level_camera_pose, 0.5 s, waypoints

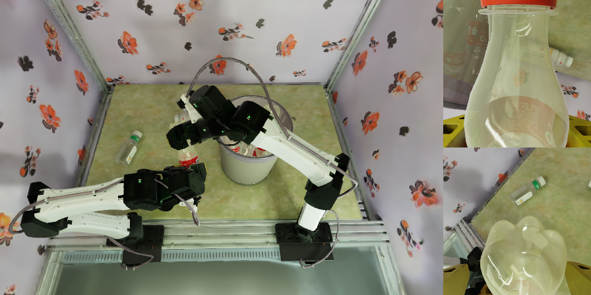R -111 587 395, -70 66 28, 63 38 68, 77. L -94 683 335, 25 58 77, -94 33 6, 55. Camera 942, 0 86 51, 100 0 0
R472647349430566528563538568077 L477671334525558577406533506055

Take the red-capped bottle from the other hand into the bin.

R469651350431567528564537568054 L477671334525558577406533506050
